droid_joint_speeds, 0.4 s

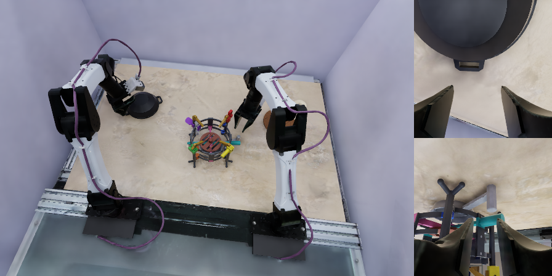R joints 16 137 123 -86 -9 40, 373 -149 76, -21 11 -97, -43 -90 -1, 31. L joints 10 125 103 -62 13 66, 425 387 57, 14 -20 -97, -82 -57 0, 64. Camera -118 -37 864, 47 3 -88, 10 -99 2

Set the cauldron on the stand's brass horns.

[0.11, -0.86, -0.81, 0.50, -0.05, -0.08, 0.64, 0.01, 0.09, 0.10, 0.00, 0.01, 0.01, 0.27]
